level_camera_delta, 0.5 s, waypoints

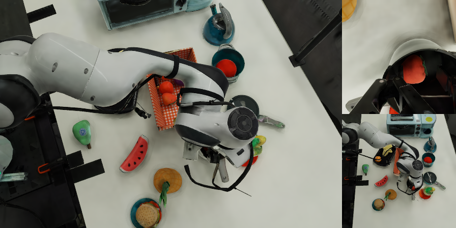R 131 902 181, -6 100 8, 13 -7 99, 57. Camera 963, 0 95 30, 100 0 0

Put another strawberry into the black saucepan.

R495429506504481503501
